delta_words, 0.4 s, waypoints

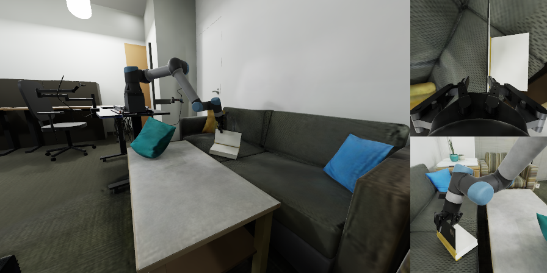R 154 273 1345, 24 91 34, -32 41 -86, 50. Camera 422, 0 24 97, 100 0 0

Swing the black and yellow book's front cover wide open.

R right 10 down 3 away 34 tipnear 6 tipright 1
